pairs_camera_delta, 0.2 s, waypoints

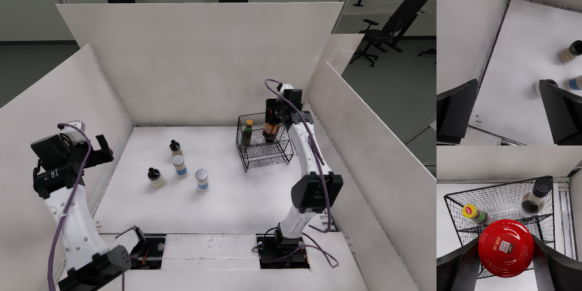R 264 -139 804, -1 -32 95, 100 -2 1, 65. L -462 32 640, -25 -37 90, 96 -22 17, 92. Camera 850, -1 -63 -77

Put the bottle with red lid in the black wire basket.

R: position x=-4 y=+3 z=+23 rotation rx=+2.3 ry=-3.0 rz=-2.9 grip=-40 | L: position x=+0 y=+0 z=+0 rotation rx=+0.0 ry=+0.1 rz=+0.1
